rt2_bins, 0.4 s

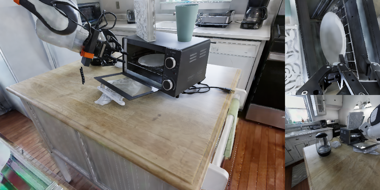R 577 -109 139, 66 -60 -46, -34 31 -89, 34. Camera 7 -564 378, 71 46 -53, 51 -86 -5

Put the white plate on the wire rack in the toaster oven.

0 110 144 143 128 128 128 0
